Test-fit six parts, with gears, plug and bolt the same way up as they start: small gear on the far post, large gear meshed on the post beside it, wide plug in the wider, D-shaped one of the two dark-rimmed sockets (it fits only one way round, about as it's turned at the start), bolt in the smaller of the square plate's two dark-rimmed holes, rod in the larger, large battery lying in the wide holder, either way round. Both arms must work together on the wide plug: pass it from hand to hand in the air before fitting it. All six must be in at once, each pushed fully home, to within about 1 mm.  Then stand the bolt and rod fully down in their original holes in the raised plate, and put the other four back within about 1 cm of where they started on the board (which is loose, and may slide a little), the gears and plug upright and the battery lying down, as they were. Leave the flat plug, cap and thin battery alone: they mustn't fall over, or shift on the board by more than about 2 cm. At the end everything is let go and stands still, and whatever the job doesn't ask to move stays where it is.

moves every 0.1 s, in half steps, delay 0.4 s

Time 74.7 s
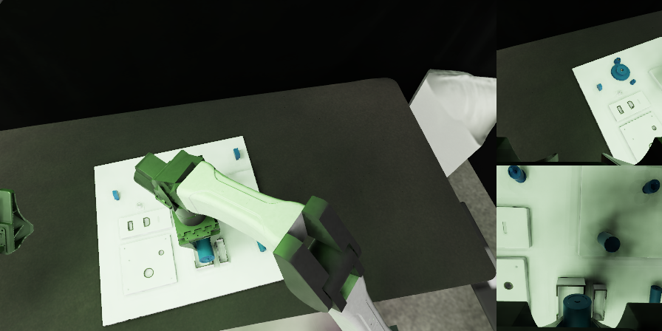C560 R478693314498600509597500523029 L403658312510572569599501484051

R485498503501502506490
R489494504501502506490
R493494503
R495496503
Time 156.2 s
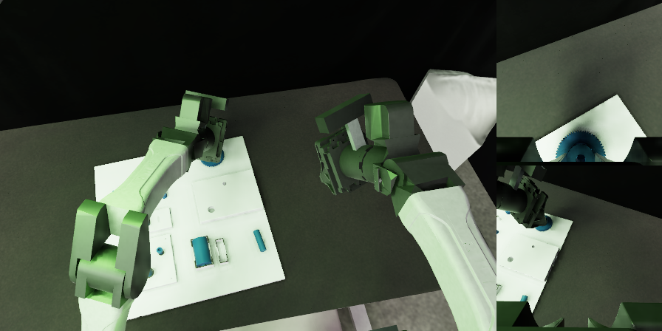C560 R540658337459572556584506553028 L481702377515576563596503474030

L498504498
L498504498
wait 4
L498500500498500500523
L500500500498500500523
L500492498500500500522
L500484500
L500474500502500498500
L500468500
L500452500507500497500
L500434500511500496500
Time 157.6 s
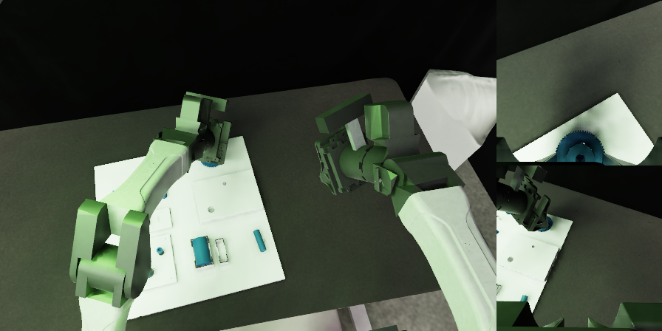C560 R540658337459572556584506553028 L481703377515576563596502474052

L496414499513498496500
L492394501515498495500
L471392501513494496486
L452398496509490495486
L424422491500484498500
L405446487494480499507
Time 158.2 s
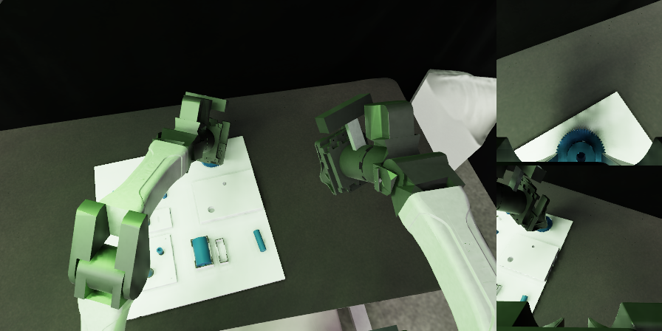C560 R540658337459572556584506553028 L481702376515576563596502474051

L407462484490480500500
L410470478489482502500
L417468477490482500500
L426466481492484501500
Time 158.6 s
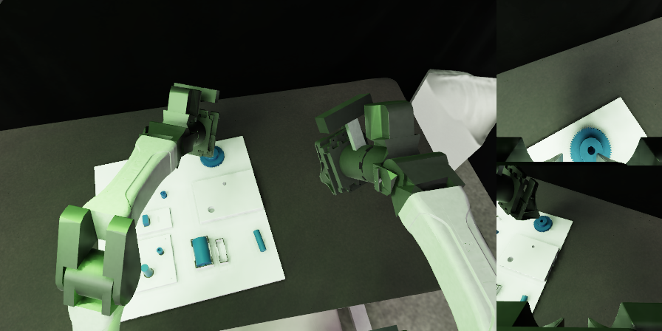C560 R540658337459572556584506553028 L475694377514575565597502477038

L424468482494484501500
L427470485494484501500
L447468491498488502500
L463476493498490502500
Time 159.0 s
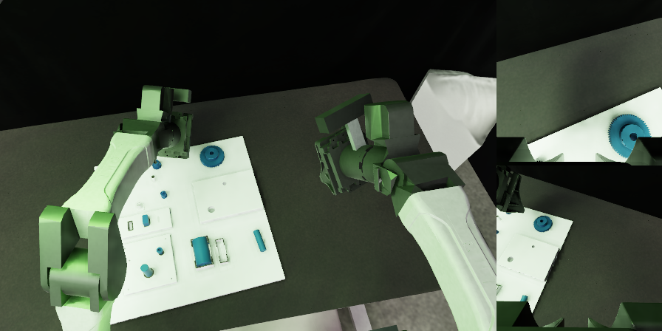C560 R540658337459572556584506553028 L461697374506580559599502486037

L474484497500494502500
L482482501
L487490504500496500500
L487498504
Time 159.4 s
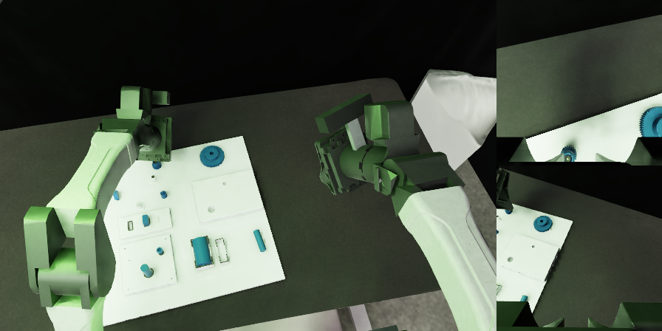C560 R540658337459572556584506553028 L450698371502584554600502493037

L487504504498496502500
L489504504
L491504505
L491500505500496502500
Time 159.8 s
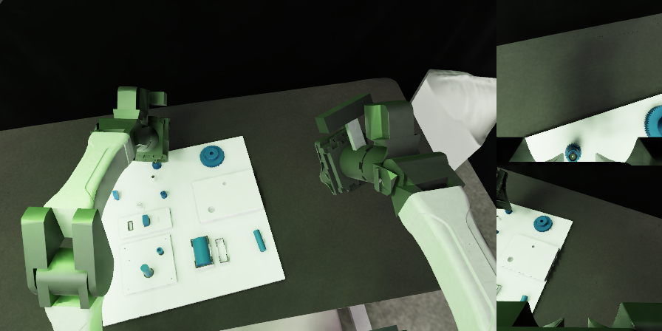C560 R540658337459572556584506553028 L449699371501584554600502494037

L491500506
L493498507500496500500
L493498507
L492496509500498500500
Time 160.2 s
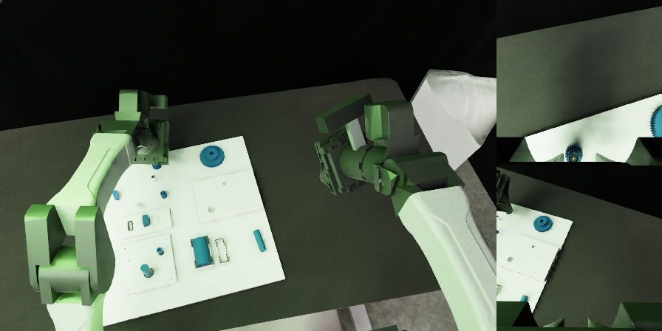C560 R540658337459572556584506553028 L449702370501586552600502494037

L490490508
L490486508
L491484506
L491482506
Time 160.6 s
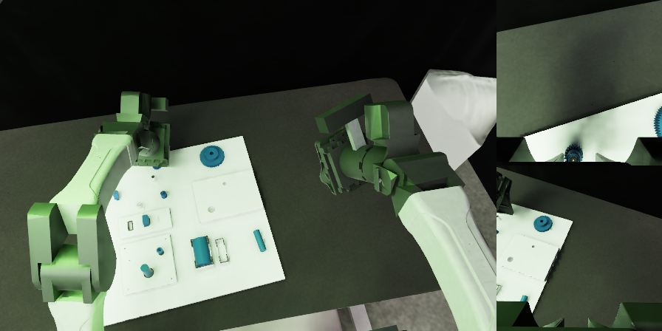C560 R540658337459572556584506553028 L449704370501587550600502494037

L491482506
L493484507
L495490505
L498496502
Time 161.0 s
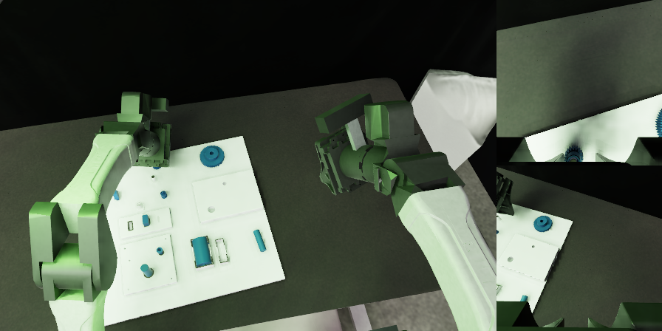C560 R540658337459572556584506553028 L449705370501587550600502494037

hold
hold
hold
hold
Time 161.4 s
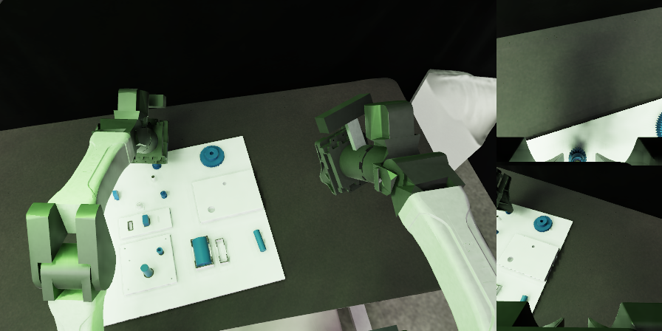C560 R540658337459572556584506553028 L448703372501586551600502495037

hold
L500500500500500500463
L500500500500498500463
L502500500500498500477
L504500501500500500489
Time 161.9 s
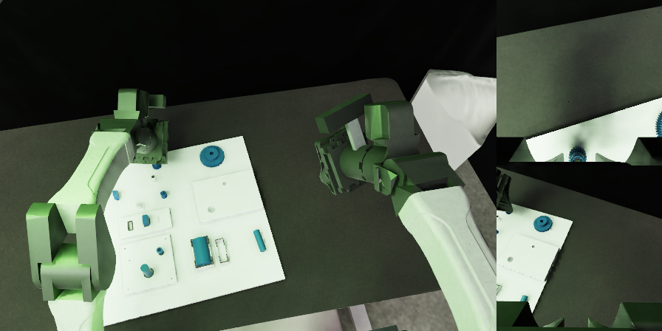C560 R540658337459572556584506553028 L448703371501586551600502495037

L504500501500500500489
L504500501500500500489
L502498500
L502496500
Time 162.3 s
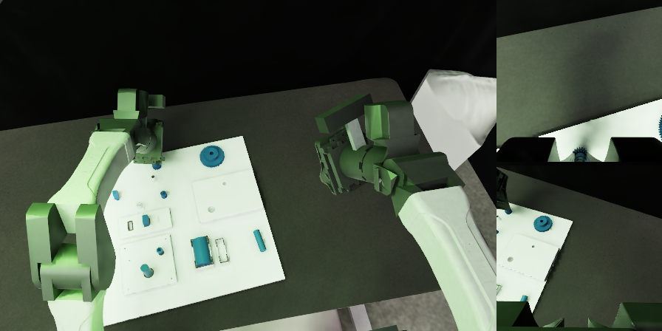C560 R540658337459572556584506553028 L447703371500586551600503496012

L500490502
L500486502
L500480502
L502474502
L502468502502500498490
L502464500
L502458498506500499490
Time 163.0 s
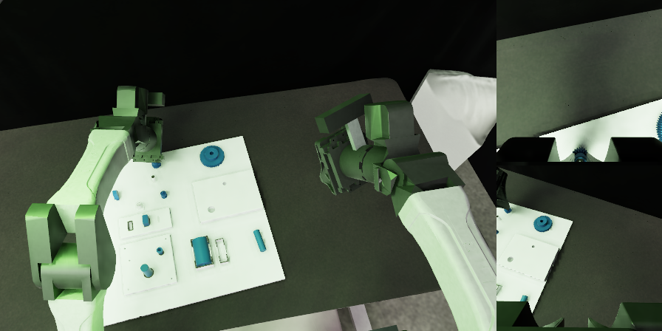C560 R540658337459572556584506553028 L447701372499586550600503496012

L503450494508500499490
L509444494511502498490
L514434490513504498490
L539434485514508499490
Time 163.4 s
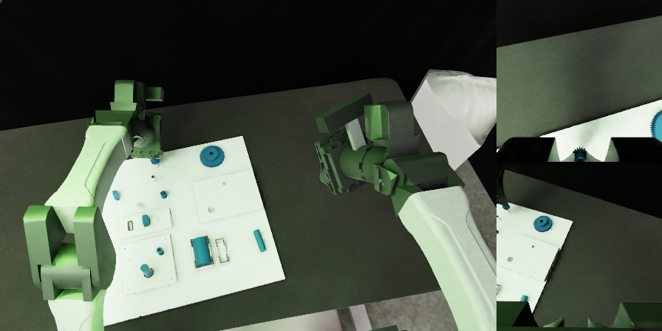C560 R540658337459572556584506553028 L447697372499586551600503496012

L564438481514514499490
L589454481514518499490
L596468485514520499490
L581476488513516498490
